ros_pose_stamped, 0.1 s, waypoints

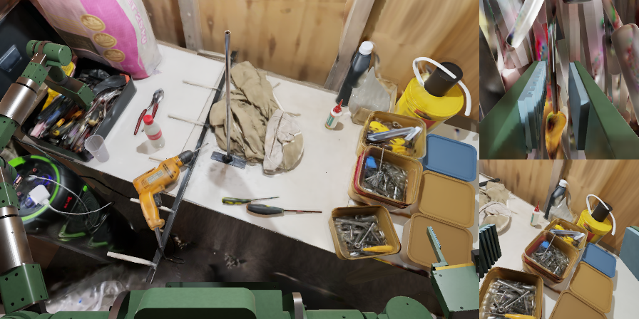R 181 -478 417, 94 -3 -35, 9 -94 32, 86. L 703 477 82, 7 -3 -100, -45 -89 0, 16. Camera 36 -49 1034, 43 -2 -90, 0 -100 2
right_pose: {position: {x: 0.1806, y: -0.4778, z: 0.4174}, orientation: {x: 0.811, y: 0.131, z: 0.561, w: 0.106}}
right_gripper: {position: 0.0859}
left_pose: {position: {x: 0.7030, y: 0.4775, z: 0.0825}, orientation: {x: 0.972, y: -0.233, z: 0.035, w: 0.007}}
left_gripper: {position: 0.0162}

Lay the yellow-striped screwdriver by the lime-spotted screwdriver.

right_pose: {position: {x: 0.1806, y: -0.4776, z: 0.4177}, orientation: {x: 0.811, y: 0.131, z: 0.560, w: 0.106}}
left_pose: {position: {x: 0.7030, y: 0.4782, z: 0.0807}, orientation: {x: 0.973, y: -0.229, z: 0.030, w: 0.006}}
left_gripper: {position: 0.0154}
